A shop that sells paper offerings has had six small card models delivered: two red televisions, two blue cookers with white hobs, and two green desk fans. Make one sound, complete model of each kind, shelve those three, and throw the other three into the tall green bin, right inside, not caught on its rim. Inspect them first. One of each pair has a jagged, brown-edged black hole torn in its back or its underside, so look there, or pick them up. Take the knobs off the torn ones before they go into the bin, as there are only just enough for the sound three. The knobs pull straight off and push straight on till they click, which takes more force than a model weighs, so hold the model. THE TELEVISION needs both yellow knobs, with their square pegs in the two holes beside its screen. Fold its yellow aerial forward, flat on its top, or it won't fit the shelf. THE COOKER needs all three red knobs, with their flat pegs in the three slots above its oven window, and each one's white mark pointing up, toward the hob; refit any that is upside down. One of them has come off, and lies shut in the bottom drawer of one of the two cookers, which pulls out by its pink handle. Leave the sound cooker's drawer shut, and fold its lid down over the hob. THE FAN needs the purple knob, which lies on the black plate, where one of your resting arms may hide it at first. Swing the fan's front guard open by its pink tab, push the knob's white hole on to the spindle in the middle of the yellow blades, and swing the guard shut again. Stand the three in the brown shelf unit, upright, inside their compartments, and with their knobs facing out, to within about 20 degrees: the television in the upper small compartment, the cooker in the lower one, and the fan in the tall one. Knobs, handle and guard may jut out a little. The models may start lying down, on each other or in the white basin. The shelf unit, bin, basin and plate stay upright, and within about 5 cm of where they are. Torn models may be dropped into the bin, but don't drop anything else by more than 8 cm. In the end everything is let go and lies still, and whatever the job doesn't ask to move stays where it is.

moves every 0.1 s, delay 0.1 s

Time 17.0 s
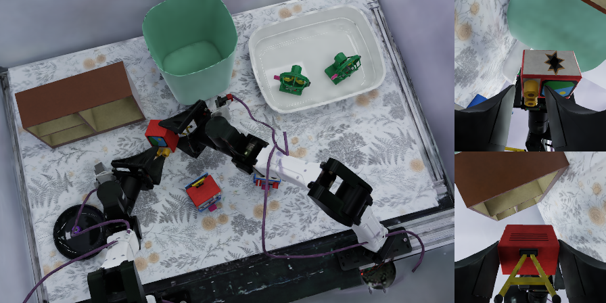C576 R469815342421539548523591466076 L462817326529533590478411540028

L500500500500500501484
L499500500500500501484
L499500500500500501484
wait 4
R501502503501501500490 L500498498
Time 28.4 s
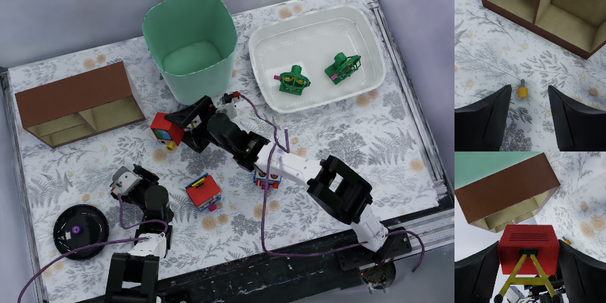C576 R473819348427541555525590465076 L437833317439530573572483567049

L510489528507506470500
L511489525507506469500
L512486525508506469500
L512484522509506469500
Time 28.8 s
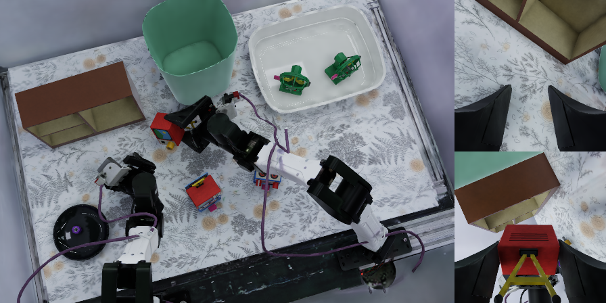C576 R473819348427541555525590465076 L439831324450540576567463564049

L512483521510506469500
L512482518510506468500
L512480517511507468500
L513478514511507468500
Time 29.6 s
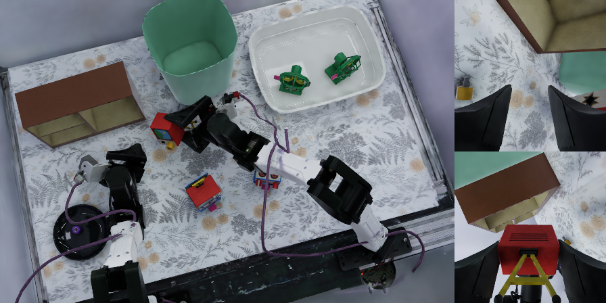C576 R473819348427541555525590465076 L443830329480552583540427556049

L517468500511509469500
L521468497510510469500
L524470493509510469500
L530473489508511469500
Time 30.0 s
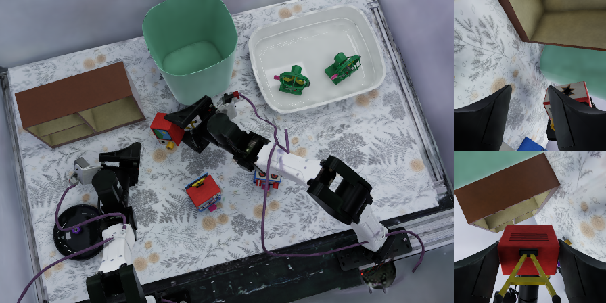C576 R473819348427541555525590465076 L446825329497550587522416549049

L534477486507511469500
L537478488507511470500
L535476492508510473500
L530474496509509478500
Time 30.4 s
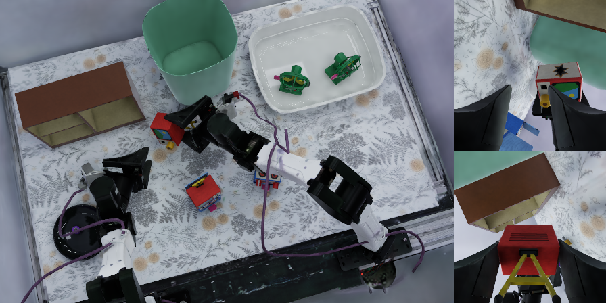C576 R473819348427541555525590465076 L455823324517546587499412547049

L528475499510508482500
L526477501509507485500
L524481502508506487500
L520484502507506489500
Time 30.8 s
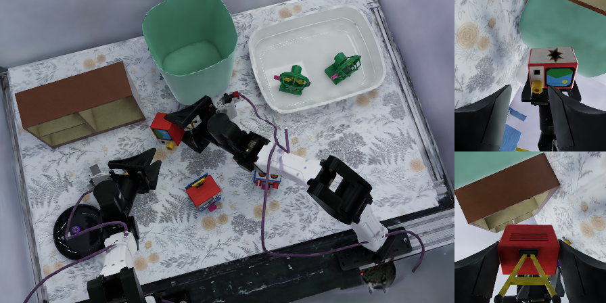C576 R473819348427541555525590465076 L460820324525540588489411543049

L517488502505505490500
L516490501505505490500
L516490501504505491500
L515490500504505491500
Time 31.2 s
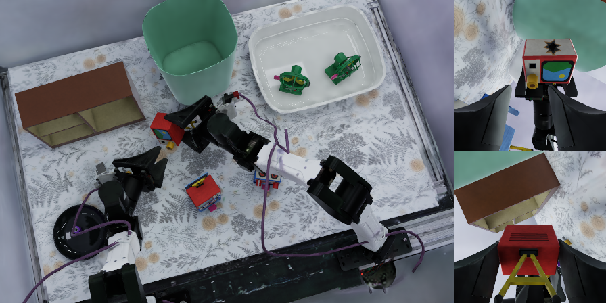C576 R473819348427541555525590465076 L464818325530535589483410541049

L512490500504504493500
L509490500504504495500
L507492499503504496500
L506493499503504497500
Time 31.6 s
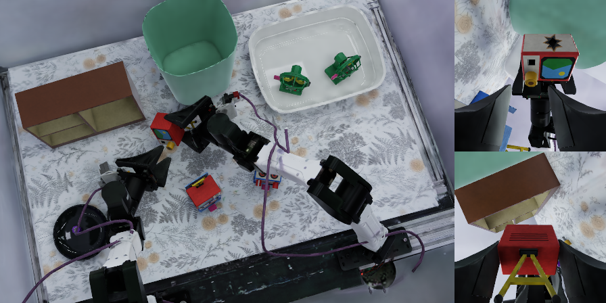C576 R473819348427541555525590465076 L466817325532533589480411540049

L506493499502504497500
L507494499502504498500
L506495499502503498500
L504496499502502499500
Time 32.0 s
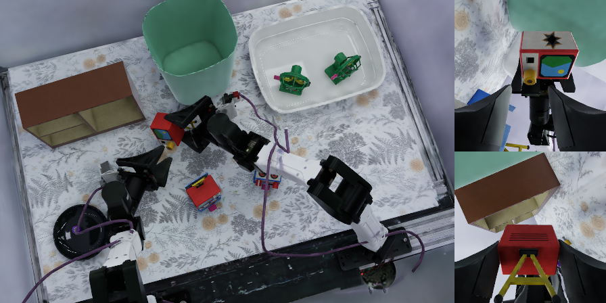C576 R473819348427541555525590465076 L467816325534532589479411540049

L502497500
hold
hold
hold
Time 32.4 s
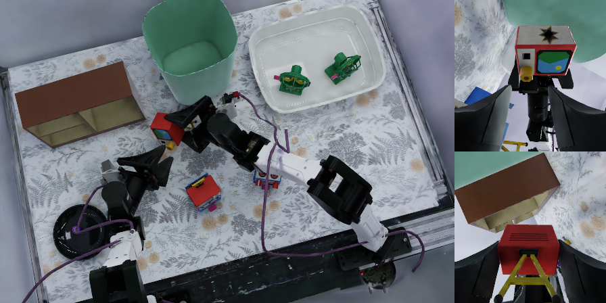C576 R473819348427541555525590465076 L467815325536529589479410538049

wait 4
L501502502
L502503504
L503504508499500499500
L503503511
L501500513
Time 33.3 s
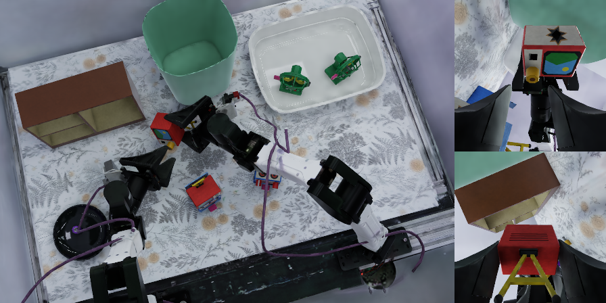C576 R473819348427541555525590465076 L469818325537531587479411541049

L500495515503498500500
L499490517504498500500
L498488518505498501500
L498489517505498501500
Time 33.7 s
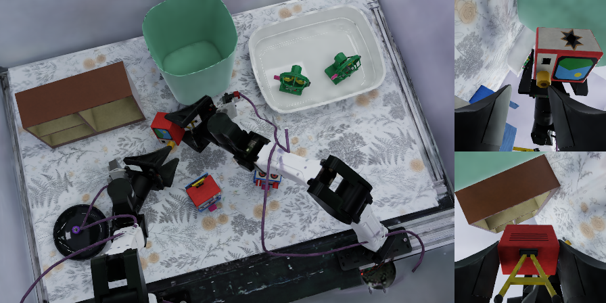C576 R473819348427541555525590465076 L471821326539533586478413543049

R498500497 L497490517504498501500
R497500495 L497490515504497501500
R497500495 L496490514504497501500
R497500495 L496490513503497501500
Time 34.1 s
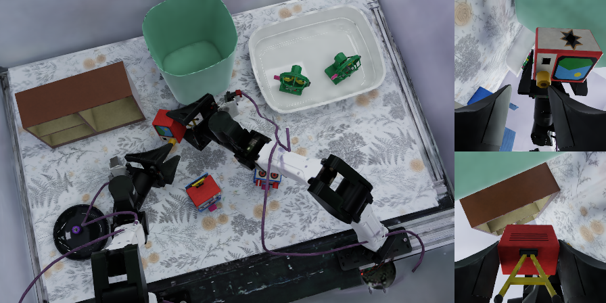C576 R474819350429541557525590465076 L472821327539532586478412543049

R497500495 L495490512503497501500
R497500495 L495490512503497501500
R497500495 L495490512503497501500
R497500495 L495490511503497501460
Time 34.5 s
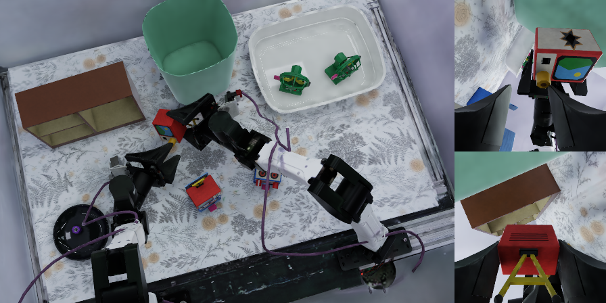C576 R475819350429541557524590465076 L472821328539532586478412542049

R496500494 L495491509503497501460
R495500492 L496495506501498501461
R493498491500496501490 L498503500499499501490
R494499491500496501490 L498502500
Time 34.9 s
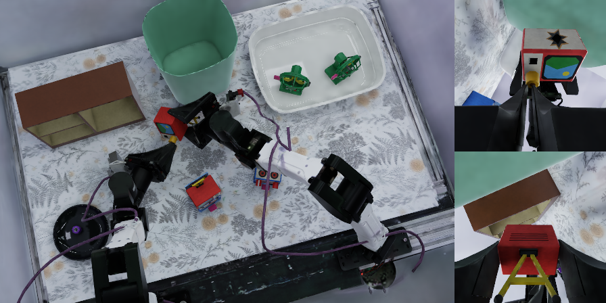C576 R475819351430541558524590465076 L471818330538529588477411539003

R494499491500496501490 L498502500
R494499491500497501490 L498502500
R495499491500497501490 L498502500
R495500491500497501490
R495499492500497501490
R495500492500497501490
R495499492500497501490
R495499492500497501490
R495499492500497501490
R495499492500497501490
R495499492500497501490
R495499492500497501490 L499502500499499501540
R495499492500497501490 L500501500499499501540
R495499491500497501490 L499502500499499501540
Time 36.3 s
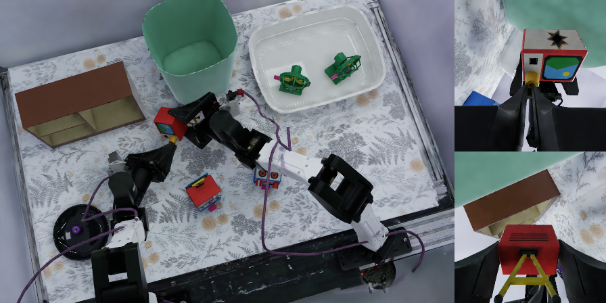C576 R475819350429541557524590465076 L471818331537529588477411539022

R498500496 L500500499500500500511
R503500505 L502500497500502500508
R503502504 L502500497
R503503504 L503500497
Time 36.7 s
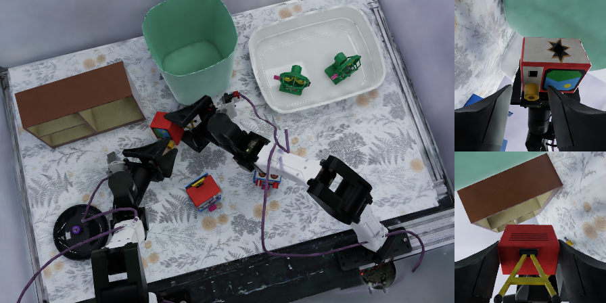C576 R473818348427540555524591466076 L470818331536530588477411539048

R503503504 L504500497
R503503504 L504500497
R503503504 L501498492
R503503504 L499497488
R503503504 L499496485
R503503504 L500496485
R504503505 L499496483
R505503507500503498490 L500497482
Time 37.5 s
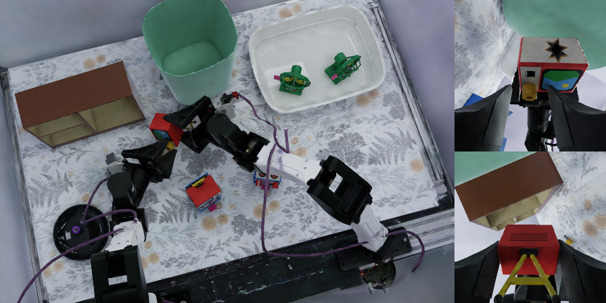C576 R472818347426540554524591466076 L469817330535530589477411539049

R506503508500503498490 L500499480499503499500
R506503510501504498490 L500499479499503499500
R508503512501505498490 L500501479499503499500
R508503514501505498490 L502503481498504499500
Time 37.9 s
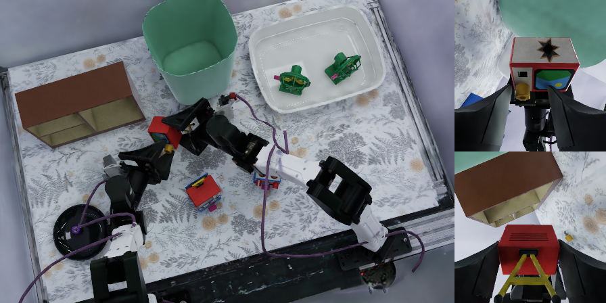C576 R471818345424540552524591466076 L468815329533529590477410537049

R508503512501505498490 L504505483498504499500
R506503510501504498490 L505505484498505499500
R506502509501504499490 L506505485498505499500
R505501507 L506505485498505499500
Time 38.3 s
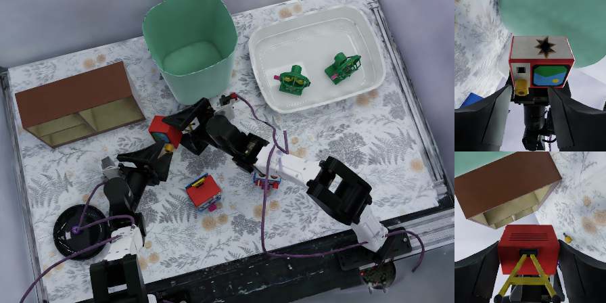C576 R472818346426541553525591465076 L467815328533529590477410537049

R504501506 L506505485498505499500
R503501505 L505504487498505499500
R502500503 L504502491499504499500
L503501496
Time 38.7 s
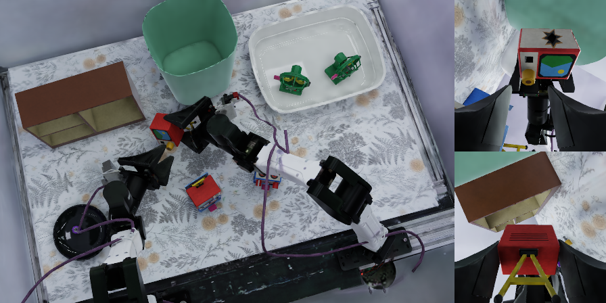C576 R473818347427541555524591465076 L468816325535530589477411539049

L502501498
R499500498
R498499498
R498499499
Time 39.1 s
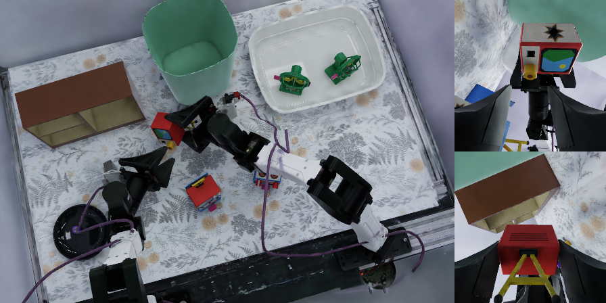C576 R473819348427541555525590465076 L468816324537530588478411540049

R498498499
R498498499
R498499499
R498498499
R499498499
R499499499
R498498499
R499499499
R499499499
R499499499
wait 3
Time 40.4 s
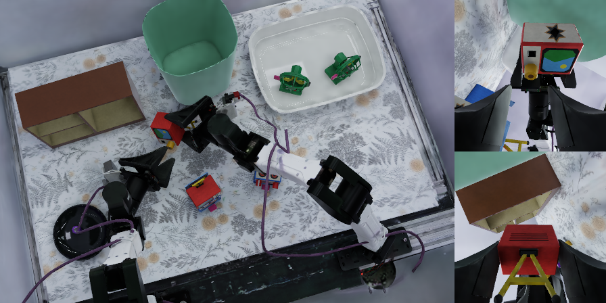C576 R473818348427540555524591465076 L468816324537530588478411540049

hold
L500501501
L501501502
L502502505
L502502507
L503503509
L504500511
L505496513
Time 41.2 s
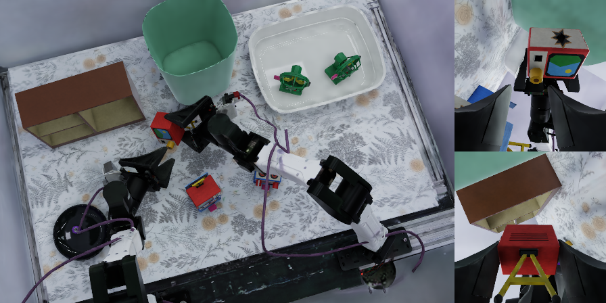C576 R473818348427540555524591466076 L468819325537532587477412542049

L505492514504501501500
L505490515505501501500
L506490515505501501500
L505491515504501501500
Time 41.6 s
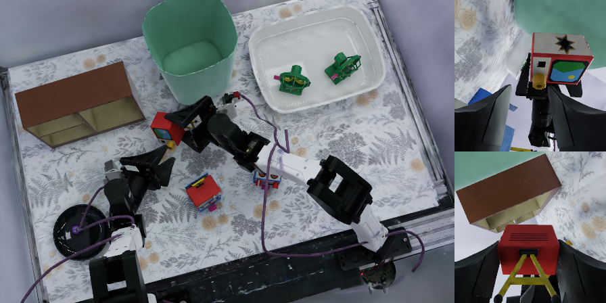C576 R473819348427540555524591466076 L468820326536533587477412542049

L505492515504501500500
L505491514504501500500
L505492513504501500500
L506491512504501500500
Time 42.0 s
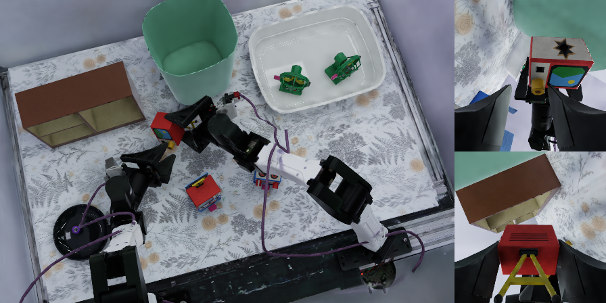C576 R473819348427540555524591465076 L469821328536533587478412542049

L505490511504501500500
L505489511504501500500
L504489510504501500500
L504490509504501500500
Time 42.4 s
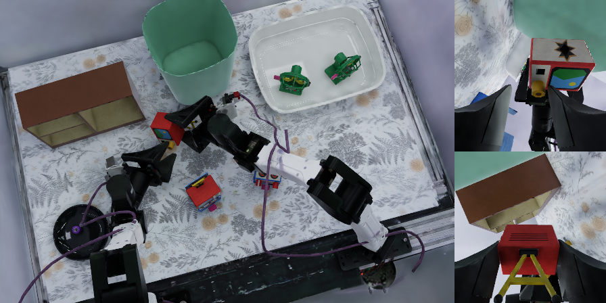C576 R473819348427540555524591465076 L469821329536533588478412542049

L504490508503502500500
L504491508503502500460
L504491507503502500460
L503496504502501500462
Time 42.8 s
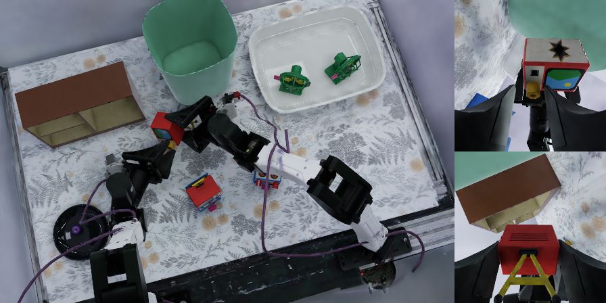C576 R473819348427540556524591466076 L469819330536531588478411540028

L503500501500500499484
L502500501500500500485
L502499500500500500485
hold
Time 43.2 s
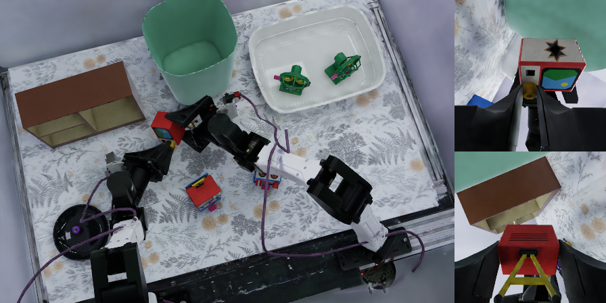C576 R473819348428540556524591466076 L469819331535530588478411539017

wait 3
L500498495
L499497491500502499490
L498495487
L497494483
L497492478501503499490
L496491475501503499490
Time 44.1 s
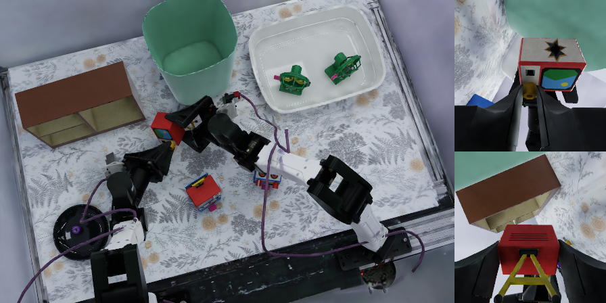C576 R473819347426540554524591465076 L469818330535531588478411540017

R501500503 L495490474502504499490
R503500506501503499490 L496490474502504499490
R505501510501504498490 L497490476502505500490
R507502513501505498490 L499490478502505500490
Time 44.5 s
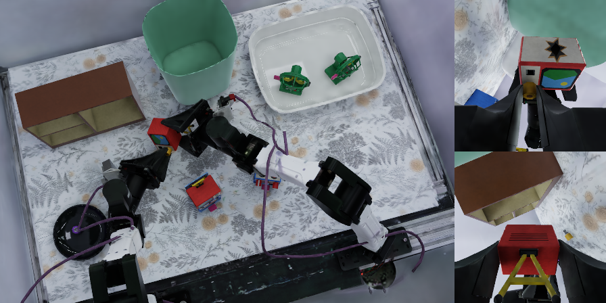C576 R471818345424540552524591466076 L467817325535531588477411540017

R506502511501504498490 L499491480502505500490
R503501505 L498497480500503500490
R499499499 L495504480
R497499496 L494507480497501500490
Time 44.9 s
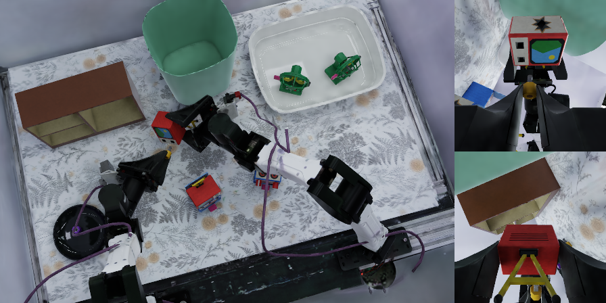C576 R474819349428541556524590465076 L467812322539527588478410537017

R496498495 L495507484497500500490
R496498496 L495508486
R496497496 L496509488497500500490
R496498496 L496509489497500500490
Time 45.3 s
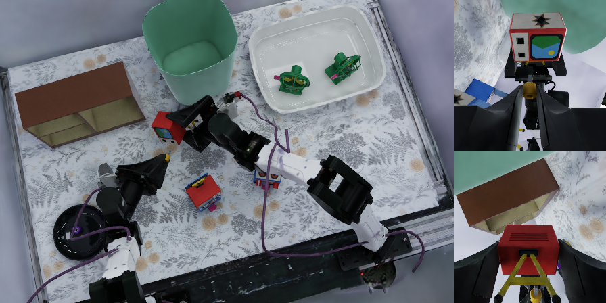C576 R474819348428541556525590465076 L467812321539527588478410537017

R497497496 L496508490
R497497497 L496508490
R497498498 L496507491
R498498499 L498504494
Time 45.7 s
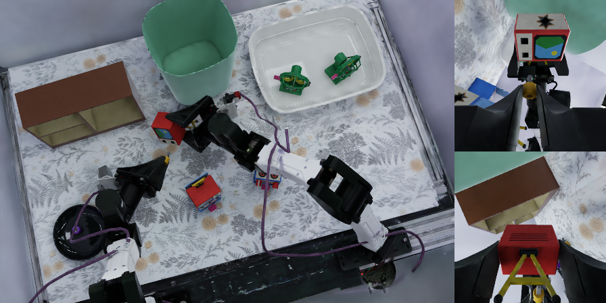C576 R474819348428541555525590465076 L466813319539528588478410538017

R499498500 L500502497
hold
hold
hold
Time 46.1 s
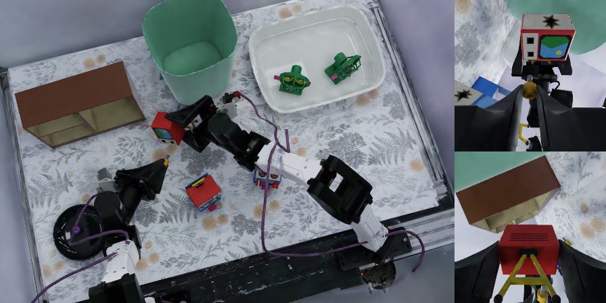C576 R473819348427541555525591465076 L466814318539529587478411539017

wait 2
R498492498 L494499497
R497485496501501499490 L488498494
R496479494 L479496488
R497475492 L475495484
R498470490501501498490 L472495480
R500465491502502498490 L472496477499503500490
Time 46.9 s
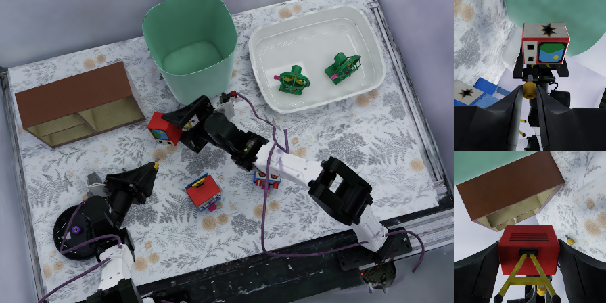C576 R471816347427541554526590466076 L458812315536528589478410538017

R501461491503503499490 L475497478498504500490
R501460491503503498490 L479496480498505500490
R502462490503503498490 L486493486500505500490
R503462490503503497490 L489491491501505500490
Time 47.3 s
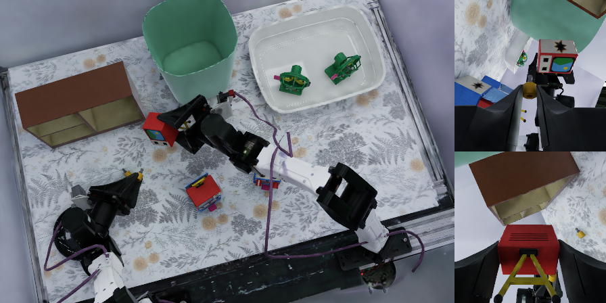C576 R470805344427540555526591467076 L449812309535530589477411539017

R505462490503503496490 L495492496501504500490
R505461489504503496490 L498492499501504500490
R505458489505503496490 L499492502501503500490
R506456489505503496490 L498491503
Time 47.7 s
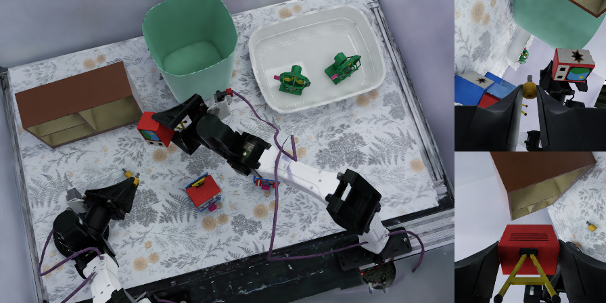C576 R468794341428539557526592470076 L447812306538530587477412541017

R507454489506503495490 L497491504
R508453490507503495490 L497491504
R510465493506503495490 L497492503
R511466495508503495490 L498496502
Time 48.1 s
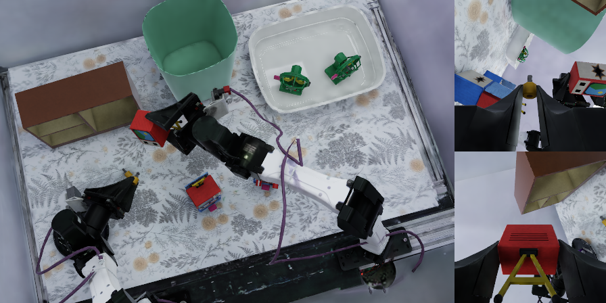C576 R467778338428536560527593477076 L447810307539529587478411540017

R512465498509503494490
R511465499510503494490
R512459506515502494490
R514461513518501492490
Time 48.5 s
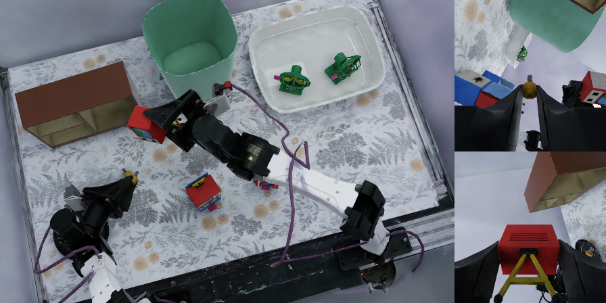C576 R468766337429532563529594485076 L446810307539529587478411540017

R514473514516501492490
R514477522518501491490
R515487533520501489490
R517489545522501488490
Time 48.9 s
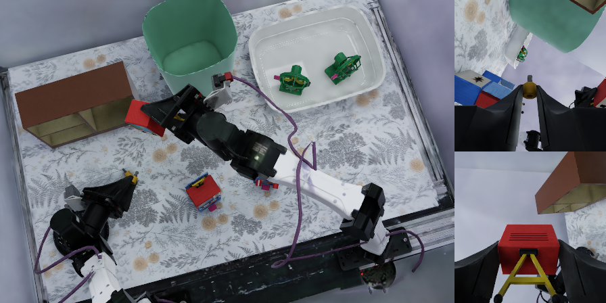C576 R470756339429525565533594500076 L446810307539529587478411540017

R516490552524501488490
R511495552523500488490
R505503549523498487490
R502508546521497486490
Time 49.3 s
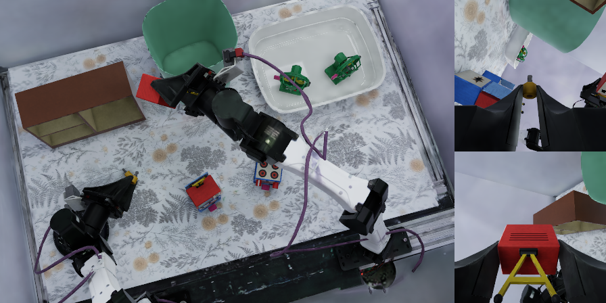C576 R477748352432516571542589520076 L446810307539529587478411540017

R502508546521497487490
R504505546521498487490
R505504545521498488490
R505507544521499487490
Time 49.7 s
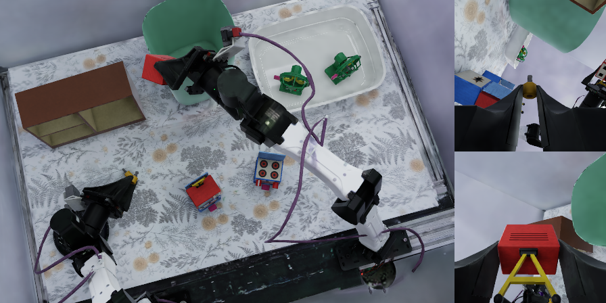C576 R479746366432510573552576538076 L446810307539529587478411540017

R504512543520499487490
R503518542519499486490
R503522541517499486490
R503523540516500487490
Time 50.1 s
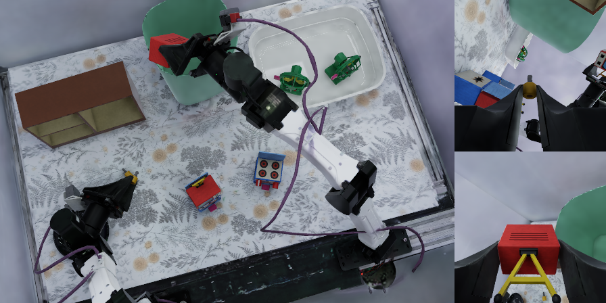C576 R481746375432506573559563550076 L446810307539529587478411540017

R504521537515500488490
R504520535515500489490
R504518531513500490490
R503514525510500493490
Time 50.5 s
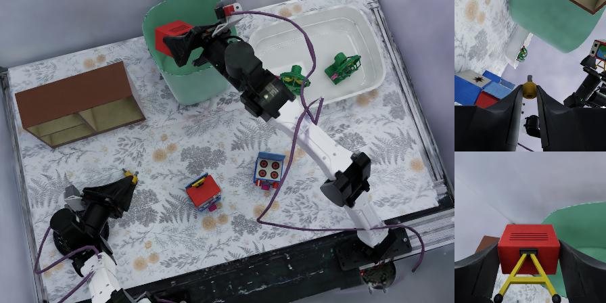C576 R482751383432505574566549557076 L446810307539529587478411540017

R502513523509501494490
R502512520508501495490
R502512520508501495490
R502513519506501496490
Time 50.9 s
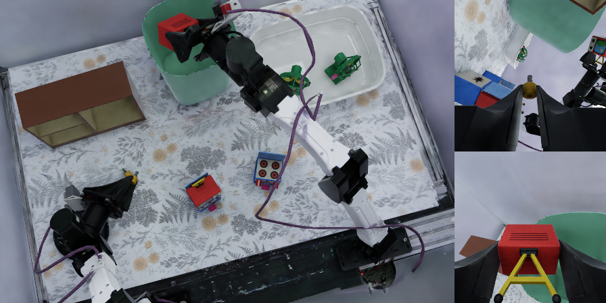C576 R483752387433504574569539561076 L446810307539529587478411540017

R503513519505501496490
R503514520504501497490
R503514519505501497490
R503514519505501497490
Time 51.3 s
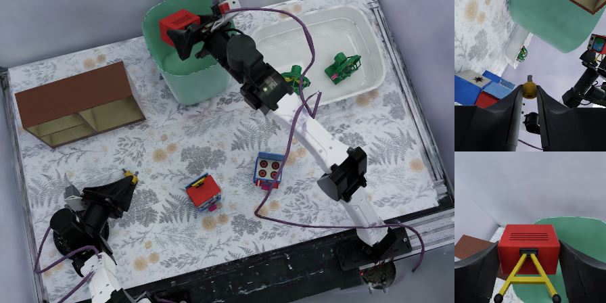C576 R484753389433503574570534563076 L446810307539529587478411540017

R502514517503501497490
R501515515
R500516513
R500516511
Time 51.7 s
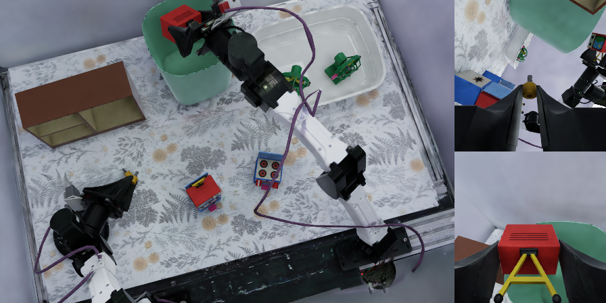C576 R484752391433501574571530564076 L446810307539529587478411540017

R501516511499501499517
R501515511499501499517
R501515510499501499516
R501512508
